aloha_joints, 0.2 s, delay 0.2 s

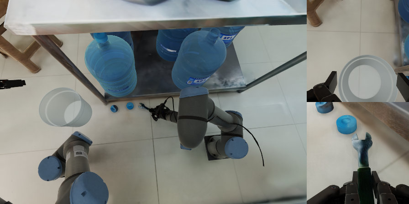R joints -14 -140 -143 59 76 13, 308 -59 53, 40 61 -68, 83 -56 -1, 23. L joints -44 -53 -111 -85 70 40, 373 546 521, 48 -1 -88, 1 -100 1, 87. Camera 77 4 1089, 28 -7 -96, -10 -99 5
[-0.776, -0.929, -1.937, -1.484, 1.221, 0.707, 1.00, -0.244, -2.447, -2.500, 1.025, 1.326, 0.231, 0.26]

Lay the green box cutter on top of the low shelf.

[-0.776, -0.929, -1.937, -1.484, 1.221, 0.707, 1.00, -0.404, -2.143, -2.555, 0.863, 1.477, 0.074, 0.00]
